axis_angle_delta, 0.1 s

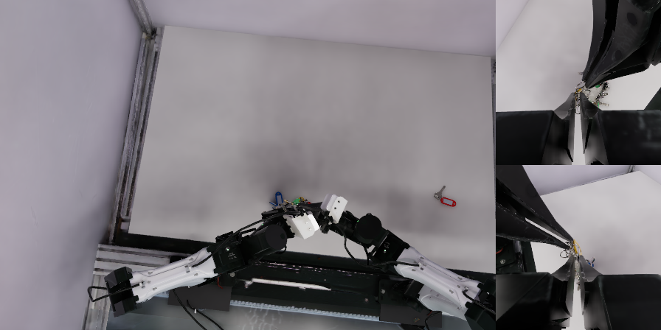R 192 50 204, 37 92 -13, 93 -38 -1, 1. L 184 85 215, 68 -58 -44, -73 -58 -36, 3. Camera 11 173 1369, 23 3 -97, 11 -99 0

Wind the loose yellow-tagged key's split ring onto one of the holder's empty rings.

right position: -0.1 0.0 0.0; rotation: 0.07 0.06 1.00 0.5; gripper: 0.0
left position: 0.0 -0.1 -0.2; rotation: 0.19 -0.38 -0.90 0.4; gripper: 0.0
